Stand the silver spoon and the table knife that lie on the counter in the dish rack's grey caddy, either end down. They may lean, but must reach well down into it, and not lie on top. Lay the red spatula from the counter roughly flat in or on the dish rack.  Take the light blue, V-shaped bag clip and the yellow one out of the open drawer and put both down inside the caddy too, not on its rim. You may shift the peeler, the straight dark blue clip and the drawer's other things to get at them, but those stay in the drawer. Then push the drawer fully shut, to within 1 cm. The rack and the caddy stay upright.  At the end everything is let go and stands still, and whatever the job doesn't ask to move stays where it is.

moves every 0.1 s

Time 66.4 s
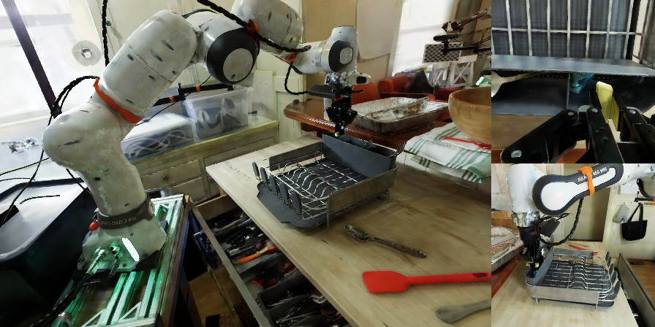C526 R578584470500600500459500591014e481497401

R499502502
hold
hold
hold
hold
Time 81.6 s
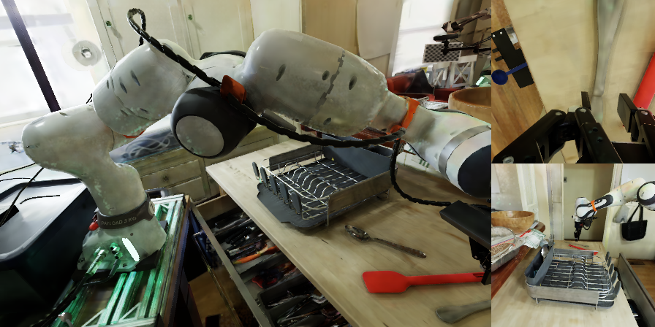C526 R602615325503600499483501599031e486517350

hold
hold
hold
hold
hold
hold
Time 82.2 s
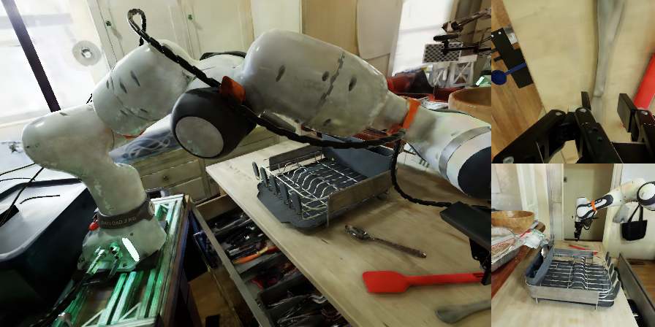C526 R601615325503600500484500599031e486518350

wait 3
R500507502
R501514503500501500500
R501517504
R502518503
R505516503
R507513502
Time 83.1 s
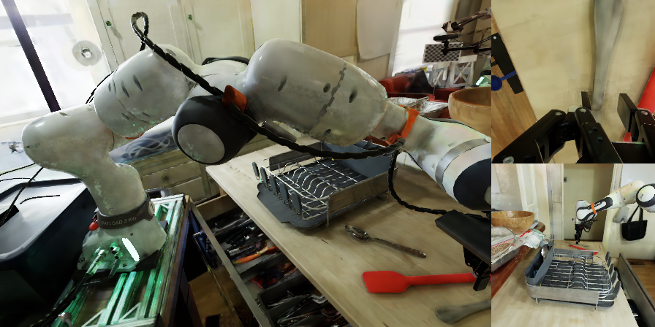C526 R600621326501600501484499599031e486520350

R508509502
R509508502
R509508501
R508509501
R508510500
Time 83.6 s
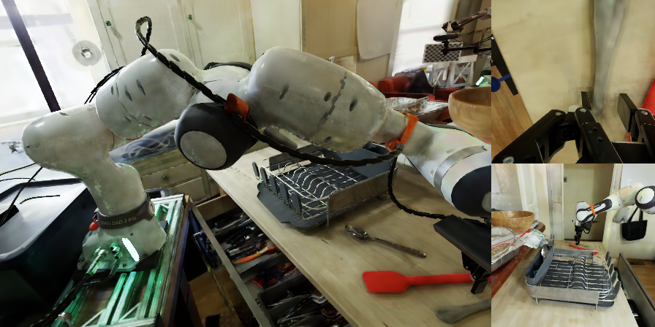C526 R600624326501600502484498599031e486522350

R508508500
R508505500
R508503500
R508501500
R508502500
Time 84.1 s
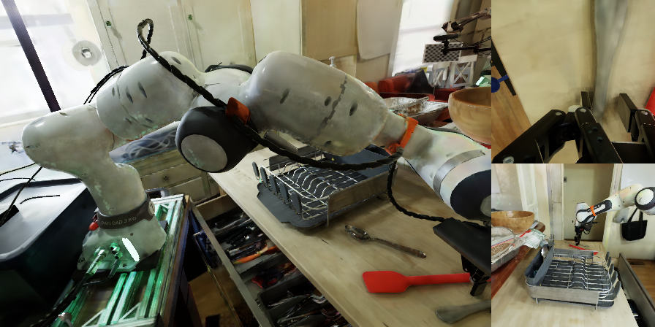C526 R600625326501600502484498599031e487524350

R508502501
R506502500
R504502499
R502501498
R500501498
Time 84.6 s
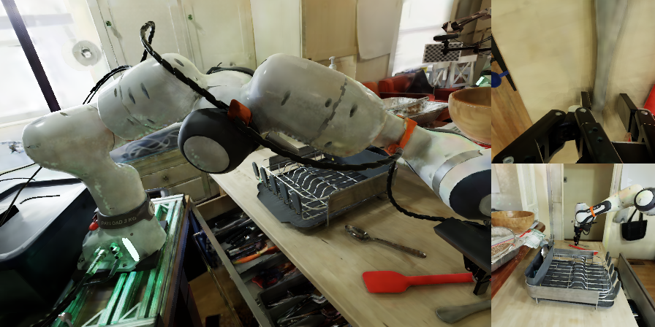C526 R602625327504600501484500599031e487524351

R499501498
R499501499
R499501499
R499501499500501501469
R499501499500500501469
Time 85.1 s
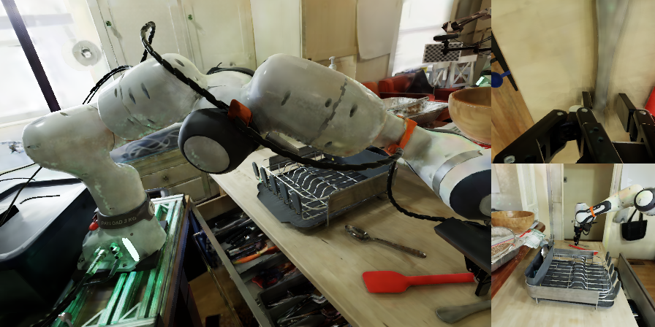C526 R602625326504600501485500599024e487525351

R498501500500500501471
R498502501500500501481
R497502500500500501486
R497502500500500501486
R497502500500500501486
R497502500
R497502500
R497502500
R497502500
R497502500
R497502500
R497502500
R497502500
R497502500
R497502500
R497502500
R497502500
R496483501
R495464502
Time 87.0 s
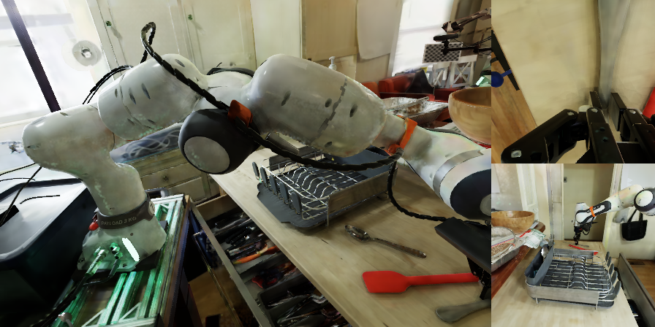C526 R603624326504600500485500599014e487523351

R495445508500501499490
R494429515499502498490
R492421528498505496490
R489420538497507494490
R486423545496509492490
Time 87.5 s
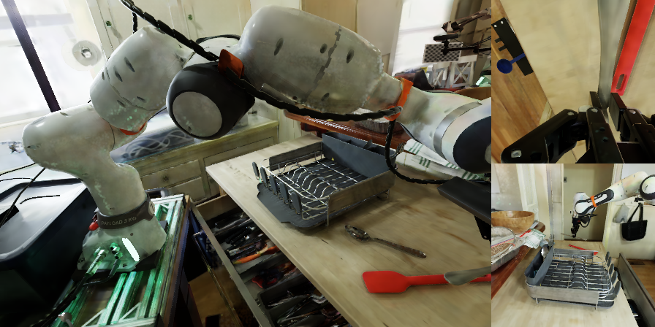C526 R607603332511599498492503600014e484509353

R483426549495510491490
R480429550494510490490
R478430549494511490490
R476434548493511489490
R476437547493512488490
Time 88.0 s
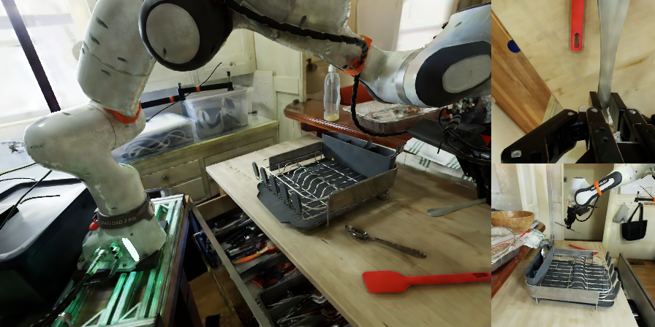C526 R609580352525596490506509599014e477487362

R474443549493512487490
R473448551494513486490
R472457548495512486490
R472464544496511486490
R473471538496510487490
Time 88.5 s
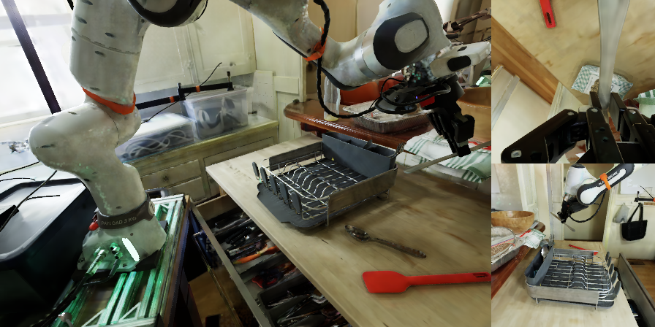C526 R608564372540589478523513596014e469473374

R473476537497509487490
R473478538497509487490
R474480540498509487490
R476484528499507490490
R476484528499506490490
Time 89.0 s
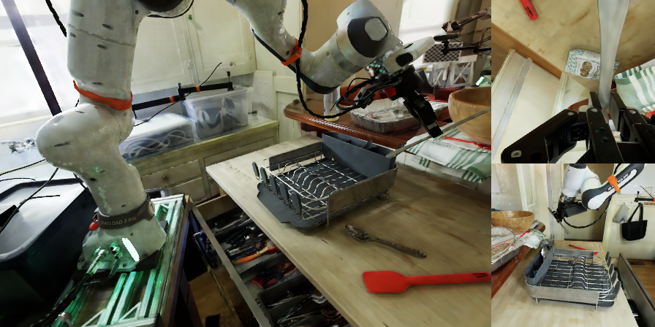C526 R604559388551581470536512593014e464468382

R477484529498507489490
R477483535498508487490
R478486528499506491490
R477486529498507491490
R477484527497508490490
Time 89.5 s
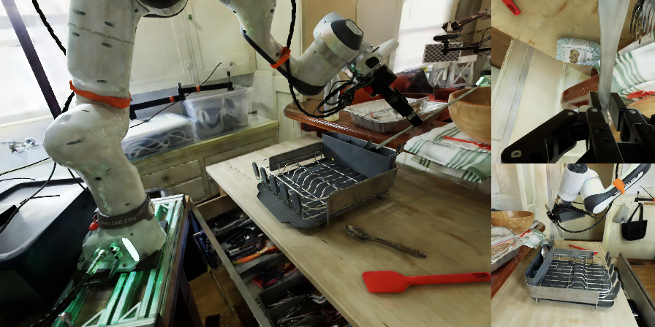C526 R602556402559572464545507589014e461467389

R476483532497509488490
R477486524497507491490
R477485525497507491490
R479484526497508490490
R479482531497509488490
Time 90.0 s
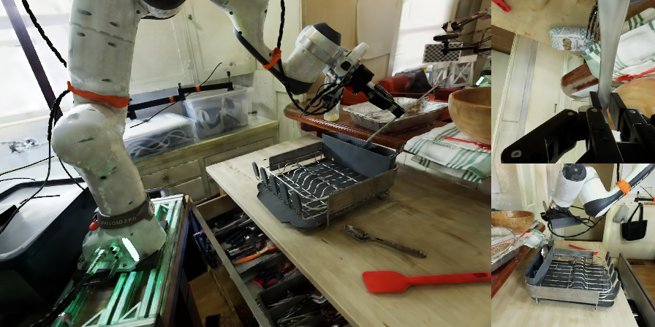C526 R599553416565562457554502584014e459467395

R482485523497507491490e486495517
R485487527498506489490e488497518
R488489527498505487490
R491492525499504488490
R493499525500500488490
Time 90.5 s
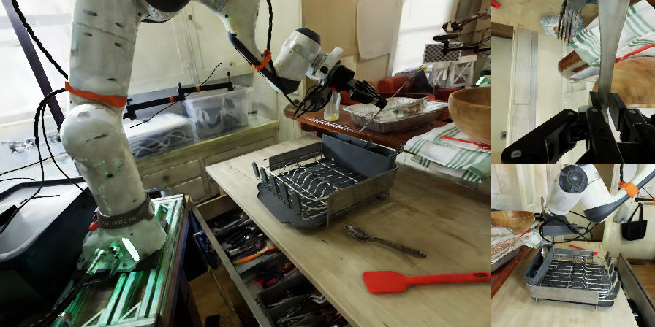C526 R595549429571551452558494581014e456467403

R496503521501497488490
R497505515501496488490
R496505508501497492490
R494506505501496494490
R494506504502495495490
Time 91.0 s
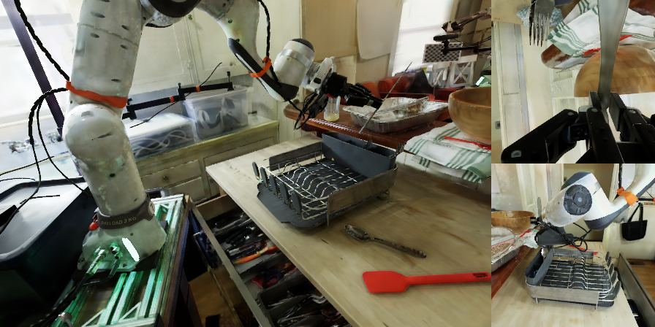C526 R596551436580541456554485583014e457469406

R493506504502494495490
R492508503502494496490
R492508503502494497490
R491508503502495497490
R491507503502495498490
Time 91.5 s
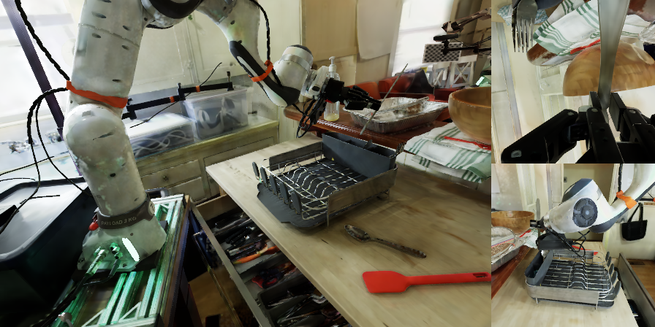C526 R597553439585536462547478585014e457470407

R491505501501496499490
R491504499
R491502497
R491502496
R491502496
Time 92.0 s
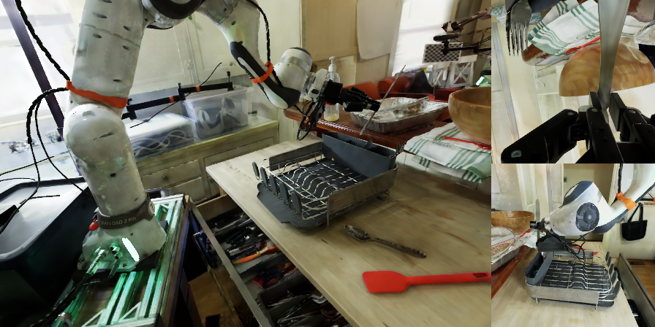C526 R597554440587534464545477586014e457470407

R491502496
R491501496
R492498496
R494496497
R496495498
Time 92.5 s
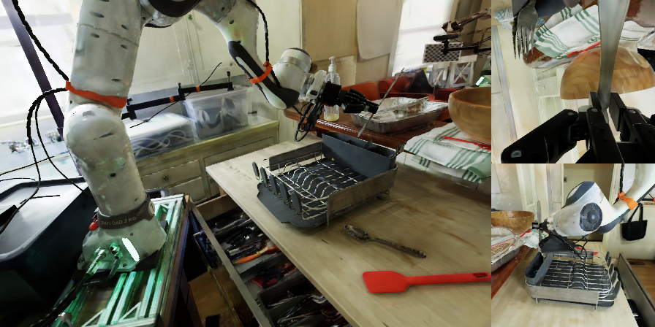C526 R595555439587536465545478587014e457469406

R498497499
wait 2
R501502501
R501501501
R502501501
R502501501
R502501501
R502501501
R502501501
R502501501
R502501501
R502501501
R502501501
R502501501
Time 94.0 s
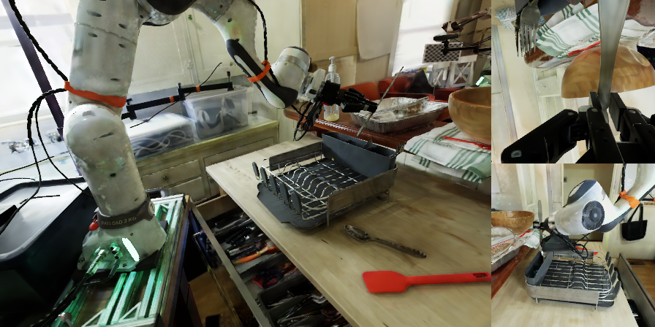C526 R594554439586536465545478587014e456468406

hold
R502500501
R502499501
hold
hold
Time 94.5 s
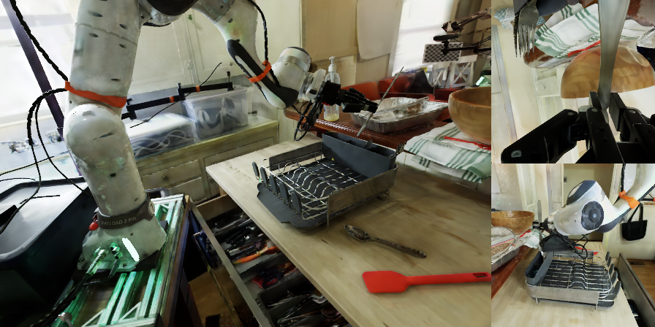C526 R595554439587536465544478587014e456468406

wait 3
R497509503
R495519507
R493527511
R492532513
R492531512
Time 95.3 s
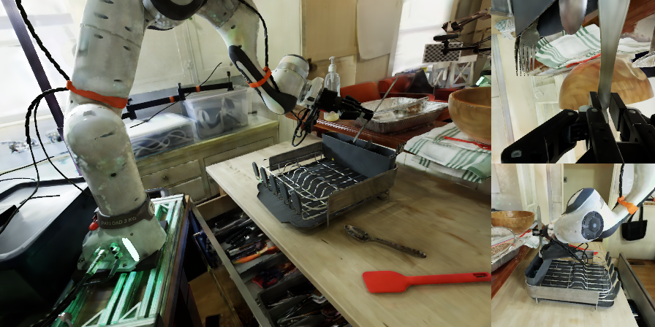C526 R593562442586537466544479587014e458471408

R493529511
R496518507
R497515506
R497513505
R497510504
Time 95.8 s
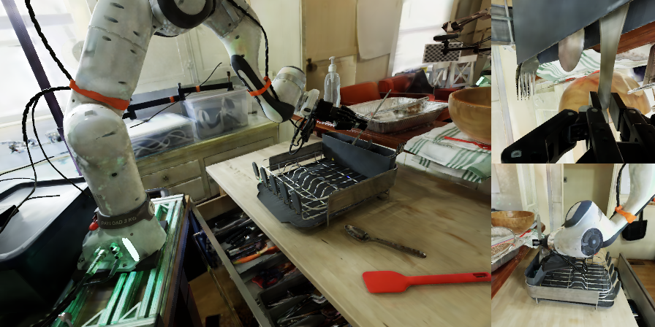C526 R591571445586537466544479587014e460474412

R497510503
R497509502
R497508502
R497505501
R497505501
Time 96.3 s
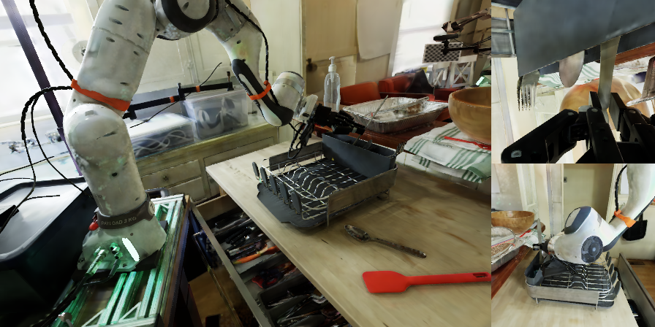C526 R590575447586537466544479587014e461476413

R497505501
R497506501
R497505501
R498503501
hold
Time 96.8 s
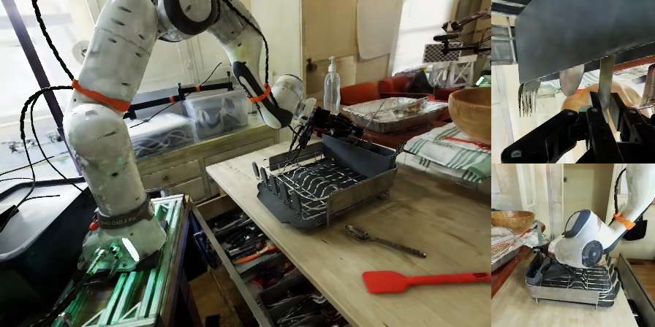C526 R589577447586537466544479587014e462477414

hold
R499498499
R499498499
R499498499
hold
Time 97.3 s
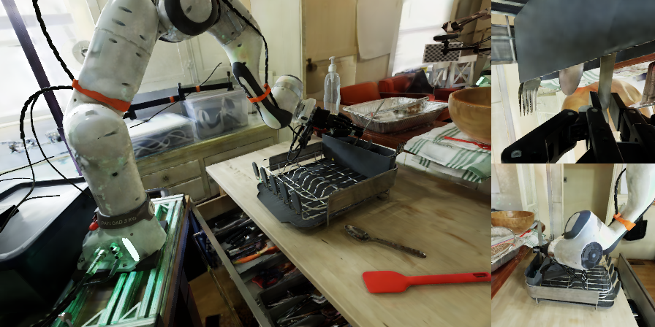C526 R589577447587536465544478587014e462477414

hold
hold
hold
hold
R499501499500500500518
R499501499500500500518
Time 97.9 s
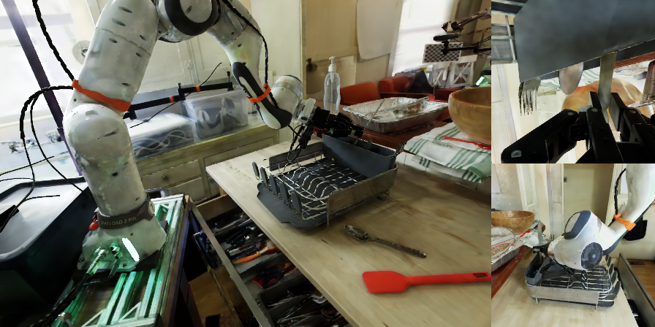C526 R589577447587535465544478587017e462477414

R499501499500500500518
R499501499500500501511
hold
hold
hold
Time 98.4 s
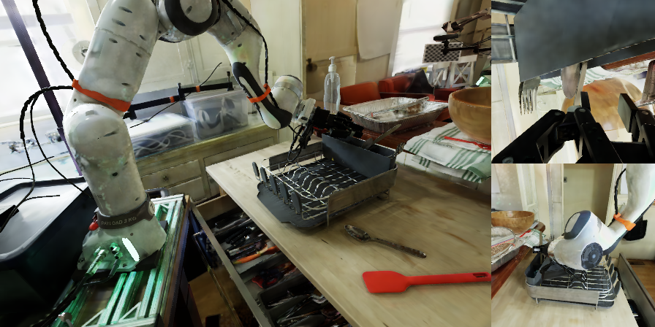C526 R589577447587535465544478587032e461477414

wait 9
R490490504
R480481508
R471473506501500503500
R465468503502500505500
R463470491504500511500
R463474481506500516500
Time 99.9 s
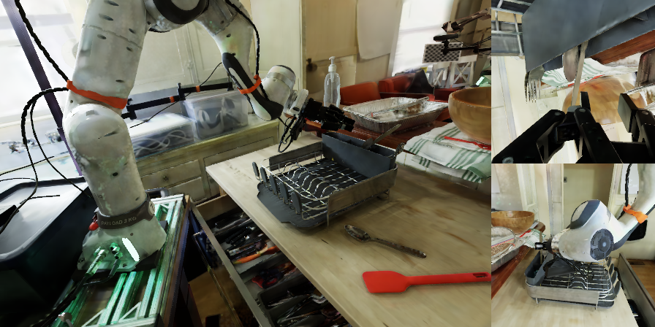C526 R581570450584542466546478586032e456470410

R464479471508499521500
R466482464509498523500
R469487458509498524500
R472492456509498524500
R477500454509498523500
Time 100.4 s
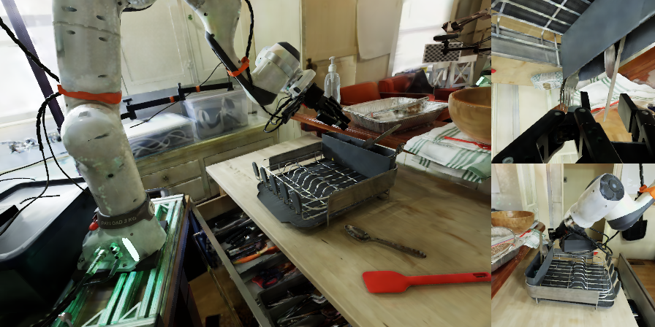C526 R572565437568569474551482584032e447460397

R482506453509498522500
R487507464507498517500
R492511465506499515500
R494514465506499515500
R496516464506499515500
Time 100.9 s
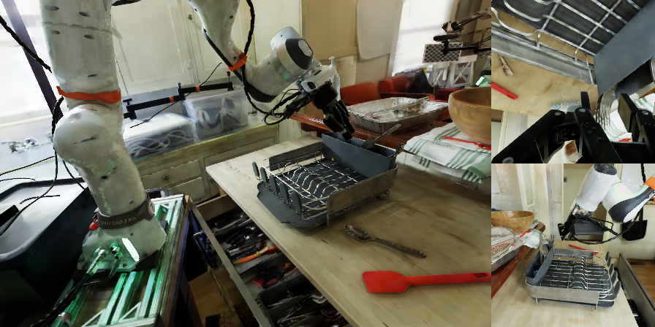C526 R569569421550585482554486583032e446457390

R500518460506498515500
R502519459506498515500
R504522459506498515500
R504519471505499511500
R506521472504499511500
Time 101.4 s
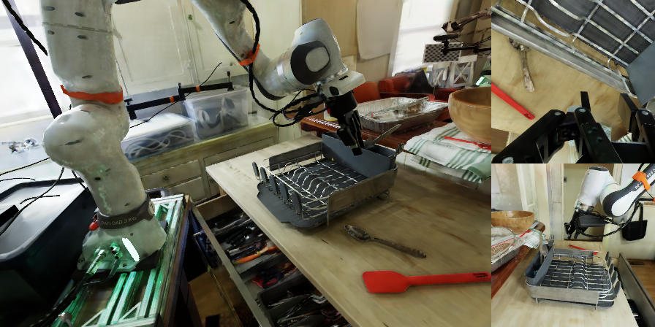C526 R569574405535593489554489583032e448458385

R508521471505499513500
R509523466505499515500
R510518472504499513500
R511519471504499513500
R510521471505499514500
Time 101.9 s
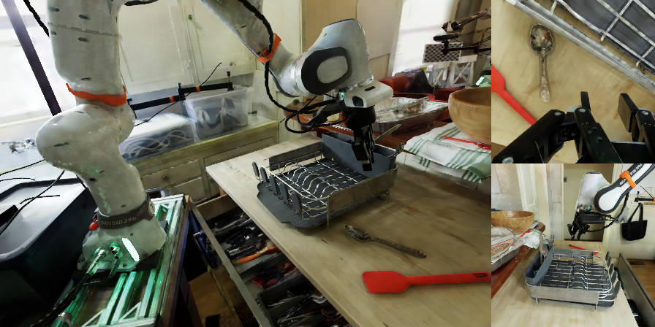C526 R571580392522597495555492583032e454461380

R510523467506499516500
R510519474505500513500
R512521473505500513500
R512523472505499514500
R512525469506499516500
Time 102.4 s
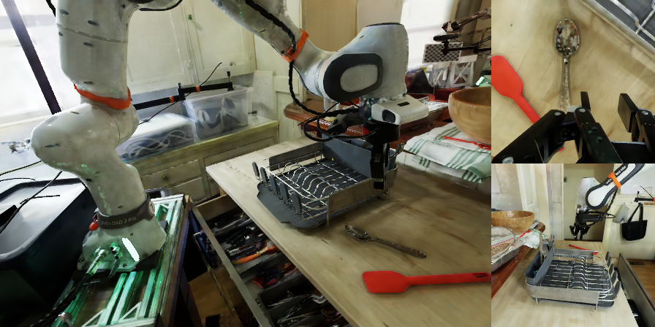C526 R572587380507600500555496584032e461467375

R514531468507499516500
R517535469507500515500
R517535475506500512500
R518540481505500510500
R517541487504500509500
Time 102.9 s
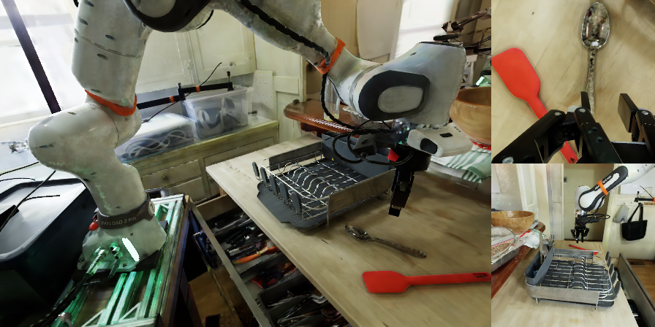C526 R575598367494600505554499584032e472478369

R516539491504500508500
R513528495503500506500
R512524496503501505500
R510520497503501505500
R509518497503501505500
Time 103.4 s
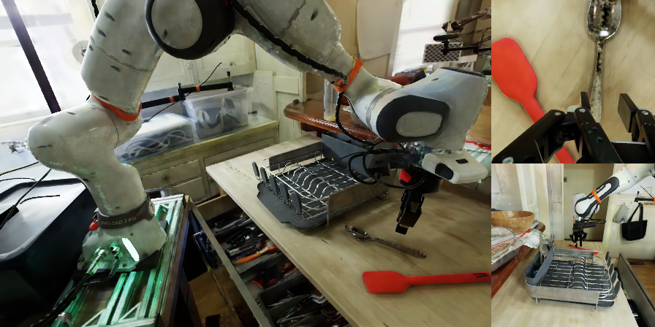C526 R579608364490599507554500584032e479487367

R508517497502501504500
R507516498502501504500
R505515499502501504500
R504513499502501504500
R504513498502500504500
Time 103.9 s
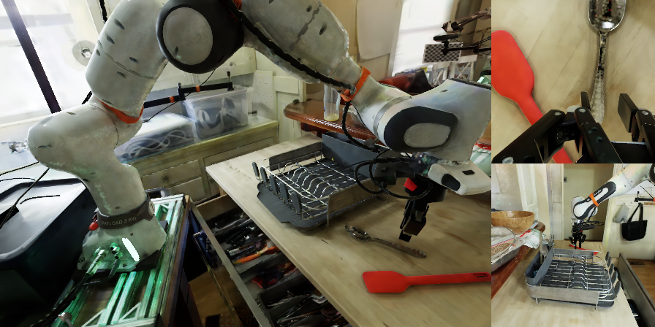C526 R581612363488599508554500584032e481492366

R504512498502500503500
R503510499502501503500
R502508500501501503500
R501505501501501503500
R500504501501501503500
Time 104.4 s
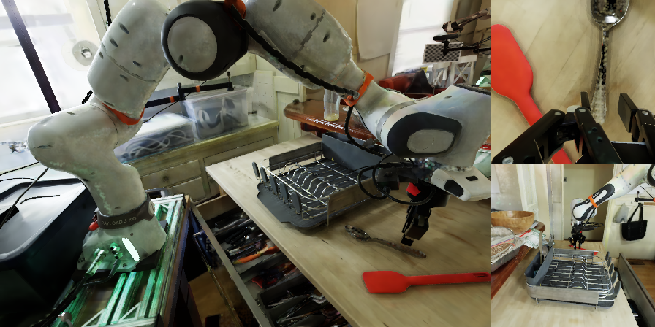C526 R582615362488599508554500584032e483495365

R500503501501501503500
R499503501501501503500
R500503501
R501503501
R501502501
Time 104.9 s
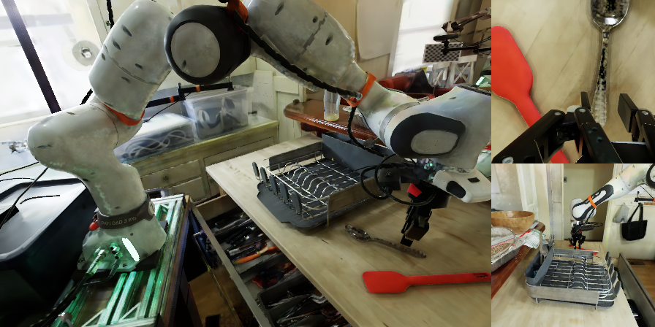C526 R581615363486599509554500584032e483496365

hold
hold
hold
hold
hold
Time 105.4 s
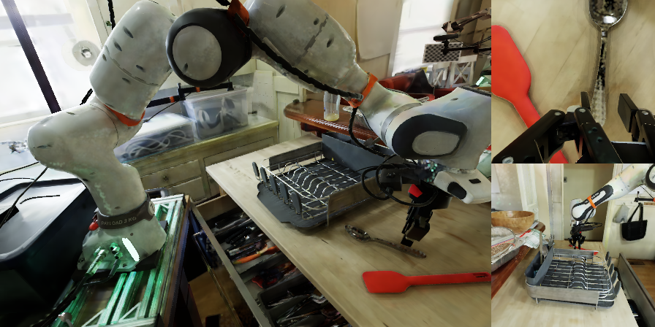C526 R582616363485598510554500584032e484497365

hold
hold
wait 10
R499506500
R500511500
R500516501
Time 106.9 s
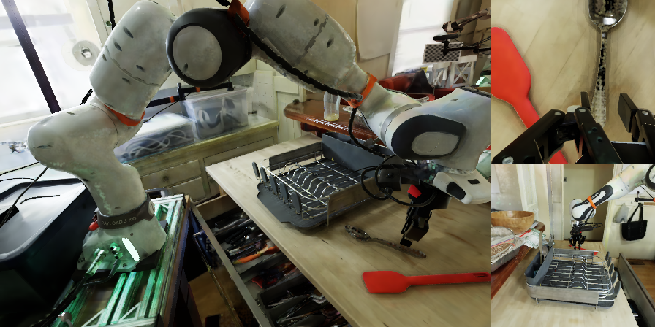C526 R581616363485598510555500584032e484497365

R502518500
R503519500
R505518500
R507516499
R508516499
